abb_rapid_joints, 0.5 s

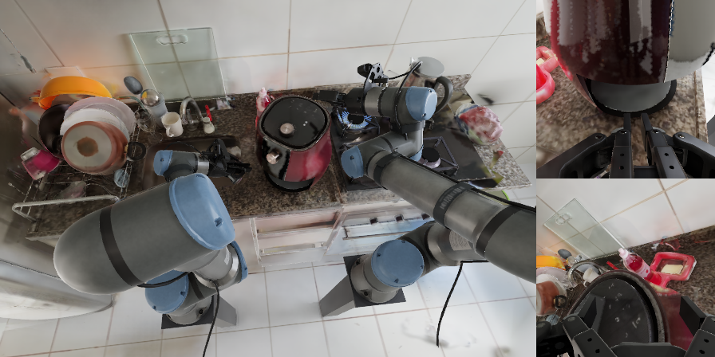R joints -71 -75 -134 -2 108 30, 490 -183 352, 66 56 -50, 24 -78 -57, 87. L joints -71 -85 -146 -42 36 93, 403 80 136, 24 -77 -59, -95 -30 -1, 13. Camera -148 41 968, 51 -3 -86, -10 -99 -2
T_ROB_R: MoveAbsJ [-70.8,-75.3,-133.6,-2.3,108.3,29.9], vmax, fine, tool0;
T_ROB_R: g_MoveTo 87.4;
T_ROB_L: MoveAbsJ [-70.6,-85.3,-145.7,-42.0,36.0,93.2], vmax, fine, tool0;
T_ROB_L: g_MoveTo 12.8;

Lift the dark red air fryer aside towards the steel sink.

T_ROB_R: MoveAbsJ [-70.8,-75.9,-134.2,-1.1,108.4,29.8], vmax, fine, tool0;
T_ROB_L: MoveAbsJ [-71.8,-86.1,-146.0,-38.6,35.9,90.3], vmax, fine, tool0;
T_ROB_L: g_MoveTo 12.5;
